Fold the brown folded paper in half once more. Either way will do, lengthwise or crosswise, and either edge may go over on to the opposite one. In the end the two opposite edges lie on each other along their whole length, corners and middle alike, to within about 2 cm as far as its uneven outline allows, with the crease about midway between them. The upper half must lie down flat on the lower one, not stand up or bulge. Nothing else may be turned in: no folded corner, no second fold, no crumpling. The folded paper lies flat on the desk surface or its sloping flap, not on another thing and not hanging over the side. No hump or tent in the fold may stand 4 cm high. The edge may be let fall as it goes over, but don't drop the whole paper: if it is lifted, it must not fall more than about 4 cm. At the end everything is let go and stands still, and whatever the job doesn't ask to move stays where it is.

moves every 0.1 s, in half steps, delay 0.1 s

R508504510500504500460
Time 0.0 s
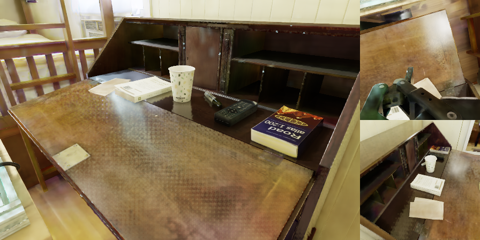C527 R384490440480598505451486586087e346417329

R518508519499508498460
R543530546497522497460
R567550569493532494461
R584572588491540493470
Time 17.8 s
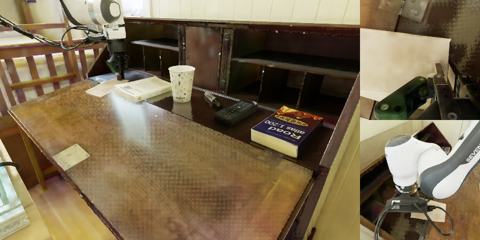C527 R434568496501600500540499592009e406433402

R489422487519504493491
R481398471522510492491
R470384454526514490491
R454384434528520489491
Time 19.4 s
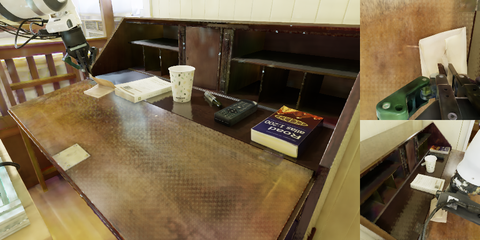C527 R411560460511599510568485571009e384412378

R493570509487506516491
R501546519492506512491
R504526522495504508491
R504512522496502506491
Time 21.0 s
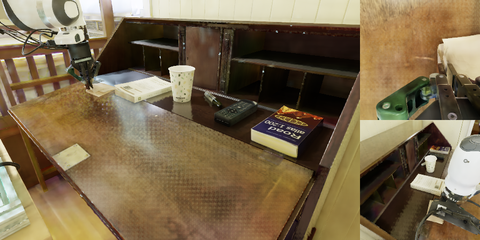C527 R411568462504600505571494570009e391416386

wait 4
R499498498500500500527
R499496498500500500527
R499496498500500500526
R501494497499500498517
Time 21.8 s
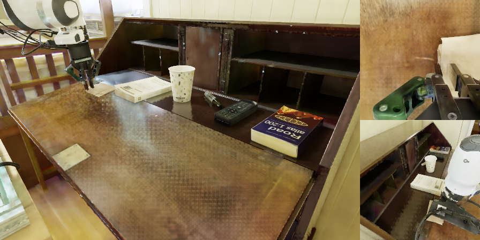C527 R411568462504600505571494570026e391416386

R500482496499500498509
R500470494
R497428486500500500540
R498392477501500497540
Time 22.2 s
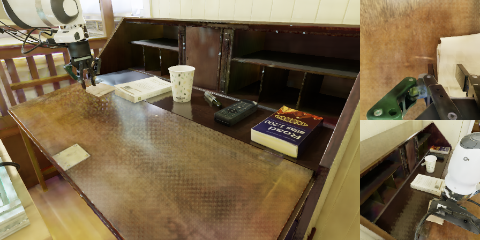C527 R411565463503600504571494570038e387414382

R505362462501500497540
R511346451500500496540
R513370448500500494532
R513402455502500493523
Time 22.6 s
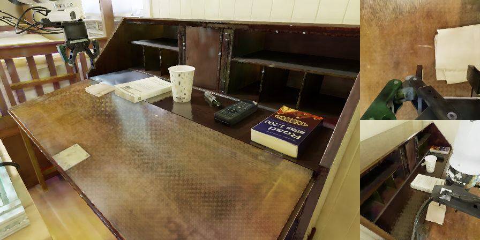C527 R411545459503600504571495570072e376410371

R506446466500500496515
R502480478501500497506
R501498487
R502504493
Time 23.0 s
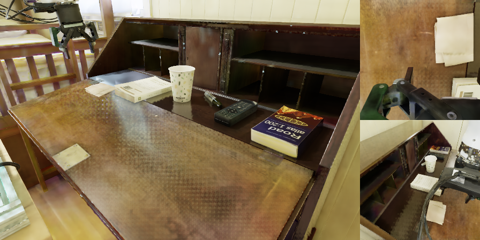C527 R412538455506600505571493570087e368408362

R501504497
hold
hold
hold
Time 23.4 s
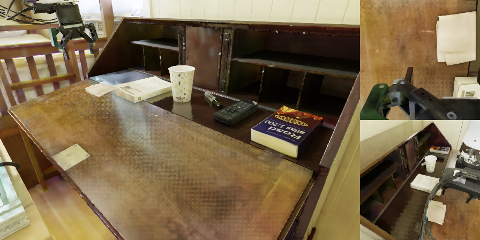C527 R412538455505600504571493570087e368408362

hold
R500500504
hold
hold
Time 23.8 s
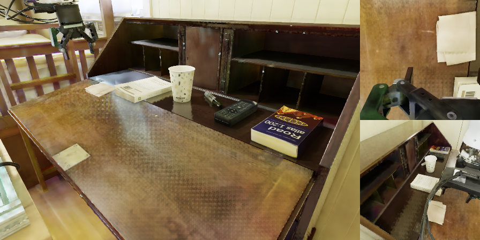C527 R412538455505600505571493570087e368408362

hold
hold
hold
hold
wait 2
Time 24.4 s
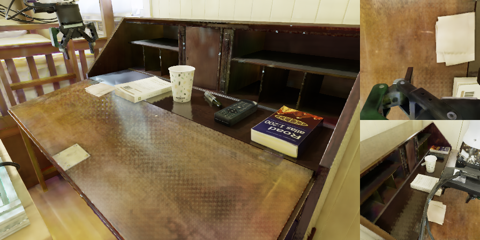C527 R412538455505600505571493570087e368408362

hold
hold
hold
hold
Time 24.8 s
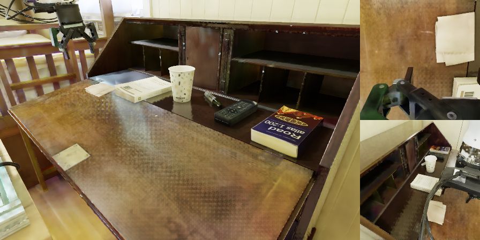C527 R412538455505600505571493570087e368408362

hold
hold
hold
hold
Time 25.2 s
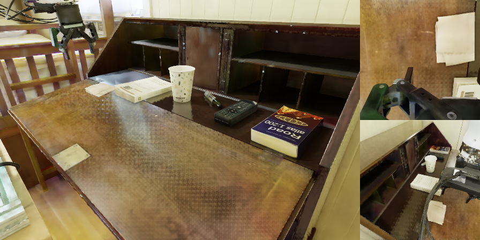C527 R412538455505600505571493570087e368408362

hold
hold
hold
hold
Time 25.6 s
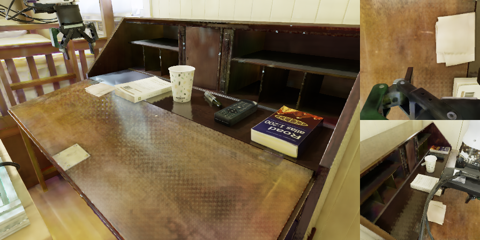C527 R412538455505600505571493570087e368408362

done
